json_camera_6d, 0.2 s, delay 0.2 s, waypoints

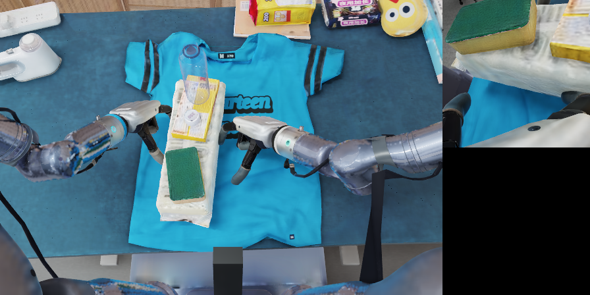R 20 26 819, -59 66 46, -23 -69 69, 101, tips 13 60 148, 10 154 151, -5 80 82, -21 78 76, -36 78 70. L -123 -17 865, 59 57 57, 9 -75 66, 101, tips -8 62 146, -3 157 152, 12 75 84, 26 81 77, 40 82 66. Camera 867, -2 -41 -91
{"right": {"position": [0.020, 0.026, 0.819], "rotation": [-0.771, -0.299, -0.563, -0.233, -0.690, 0.686], "gripper": 0.101, "thumb": [0.013, 0.060, 0.148], "index": [0.010, 0.154, 0.151], "middle": [-0.005, 0.080, 0.082], "ring": [-0.021, 0.078, 0.076], "little": [-0.036, 0.078, 0.070]}, "left": {"position": [-0.123, -0.017, 0.865], "rotation": [-0.801, 0.338, 0.495, 0.088, -0.750, 0.655], "gripper": 0.101, "thumb": [-0.008, 0.062, 0.146], "index": [-0.003, 0.157, 0.152], "middle": [0.012, 0.075, 0.084], "ring": [0.026, 0.081, 0.077], "little": [0.040, 0.082, 0.066]}}

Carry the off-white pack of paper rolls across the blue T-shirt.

{"right": {"position": [0.078, 0.039, 0.801], "rotation": [-0.744, -0.253, -0.619, -0.349, -0.642, 0.682], "gripper": 0.102, "thumb": [0.013, 0.060, 0.148], "index": [0.011, 0.155, 0.151], "middle": [-0.005, 0.080, 0.082], "ring": [-0.021, 0.078, 0.076], "little": [-0.036, 0.078, 0.070]}, "left": {"position": [-0.012, -0.008, 0.849], "rotation": [-0.763, 0.324, 0.560, 0.166, -0.738, 0.654], "gripper": 0.101, "thumb": [-0.008, 0.062, 0.146], "index": [-0.003, 0.157, 0.152], "middle": [0.012, 0.075, 0.084], "ring": [0.026, 0.081, 0.077], "little": [0.040, 0.082, 0.066]}}
